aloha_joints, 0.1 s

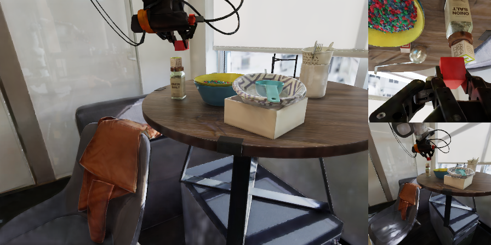R joints -7 -4 -17 -116 46 139 -71, 639 -190 181, 66 24 -71, -34 94 0, 29. Camera 70 -618 209, 74 56 -37, 59 -81 -5
[-0.114, -0.064, -0.291, -2.017, 0.795, 2.421, -1.240, 0.33]

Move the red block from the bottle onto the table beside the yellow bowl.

[-0.132, -0.195, -0.266, -2.232, 0.723, 2.663, -1.051, 0.00]
